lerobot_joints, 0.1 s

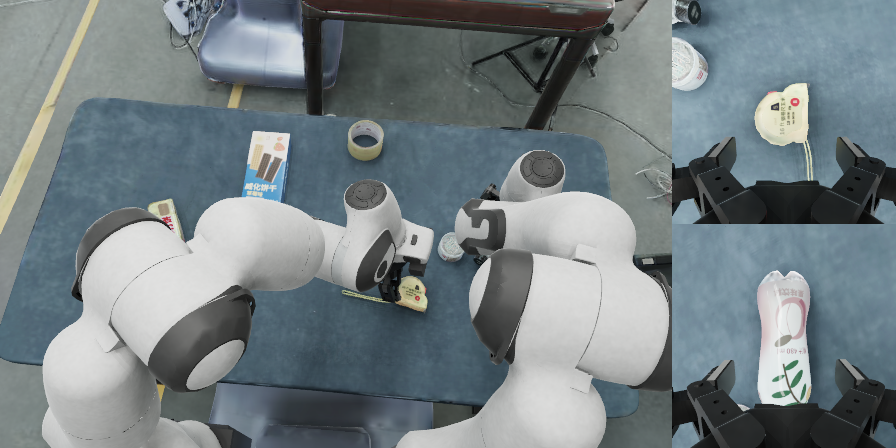R joints -5 13 -10 -138 -13 167 -16, 545 -394 118, 24 -15 -96, -52 -85 0, 85. L joints -24 18 -20 -133 -24 157 35, 383 -157 102, -6 -30 -95, -98 21 0, 85. Camera -22 -35 1162, 44 2 -90, 8 -100 1
{"right_j1.pos": -4.6, "right_j2.pos": 13.3, "right_j3.pos": -9.9, "right_j4.pos": -137.8, "right_j5.pos": -12.7, "right_j6.pos": 166.6, "right_j7.pos": -15.9, "right_grip.pos": 100, "left_j1.pos": -24.3, "left_j2.pos": 17.6, "left_j3.pos": -19.7, "left_j4.pos": -132.7, "left_j5.pos": -23.6, "left_j6.pos": 156.5, "left_j7.pos": 35.5, "left_grip.pos": 100}

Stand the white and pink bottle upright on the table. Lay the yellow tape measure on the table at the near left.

{"right_j1.pos": -5.8, "right_j2.pos": 15.2, "right_j3.pos": -8.7, "right_j4.pos": -136.5, "right_j5.pos": -11.3, "right_j6.pos": 167.4, "right_j7.pos": -18.0, "right_grip.pos": 100, "left_j1.pos": -25.3, "left_j2.pos": 19.8, "left_j3.pos": -19.3, "left_j4.pos": -131.2, "left_j5.pos": -23.1, "left_j6.pos": 157.6, "left_j7.pos": 34.1, "left_grip.pos": 100}
